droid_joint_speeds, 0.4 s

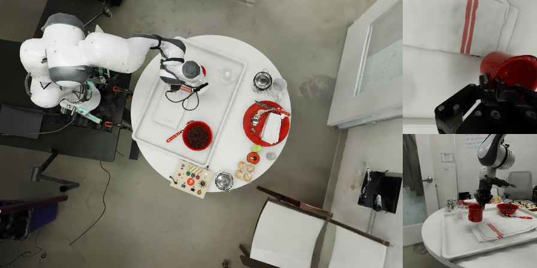R joints 3 26 11 -119 12 147 2, 578 167 116, 0 20 -98, -1 98 20, 6. Camera 675 -247 1351, -2 11 -99, 99 15 0

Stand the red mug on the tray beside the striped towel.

[0.23, 0.20, -0.03, 0.29, -0.07, -0.03, 0.21, 1.00]
